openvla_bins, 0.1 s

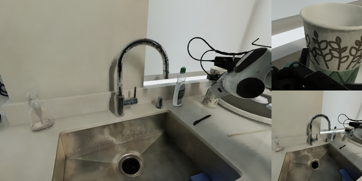R 468 -75 729, 33 -20 92, 94 14 -30, 88. Camera 392, 4 -92 -39

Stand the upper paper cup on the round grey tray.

129 127 132 128 128 128 255
